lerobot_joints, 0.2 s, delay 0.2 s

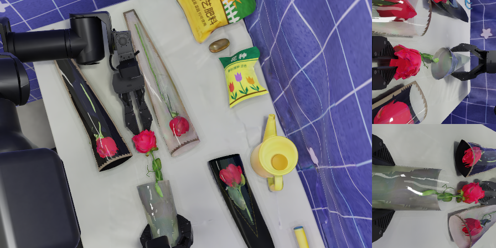R joints 34 -30 4 -146 28 30 82, 210 -100 26, 0 62 -78, 100 0 1, 72. L joints 24 37 5 -111 7 -4 -83, 226 149 22, -7 -88 -48, -100 7 1, 13. Camera 281 -66 1106, 6 18 -98, 95 -31 0
{"right_j1.pos": 33.7, "right_j2.pos": -30.1, "right_j3.pos": 3.6, "right_j4.pos": -145.5, "right_j5.pos": 28.2, "right_j6.pos": 30.3, "right_j7.pos": 81.7, "right_grip.pos": 67, "left_j1.pos": 24.3, "left_j2.pos": 36.6, "left_j3.pos": 5.5, "left_j4.pos": -111.3, "left_j5.pos": 6.6, "left_j6.pos": -4.2, "left_j7.pos": -82.6, "left_grip.pos": 12}

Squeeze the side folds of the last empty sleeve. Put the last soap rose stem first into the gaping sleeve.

{"right_j1.pos": 33.9, "right_j2.pos": -30.1, "right_j3.pos": 3.6, "right_j4.pos": -145.3, "right_j5.pos": 28.2, "right_j6.pos": 30.0, "right_j7.pos": 81.4, "right_grip.pos": 60, "left_j1.pos": 20.5, "left_j2.pos": 33.3, "left_j3.pos": -4.0, "left_j4.pos": -117.4, "left_j5.pos": 0.5, "left_j6.pos": 3.0, "left_j7.pos": -78.9, "left_grip.pos": 11}
